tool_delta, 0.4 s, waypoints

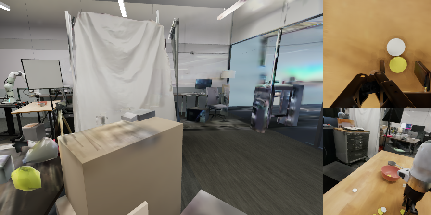R -2716 591 3395, -1 100 0, -58 0 81, 46. Camera 615, 0 20 98, 100 0 0

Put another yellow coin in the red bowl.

R500500513501500502499
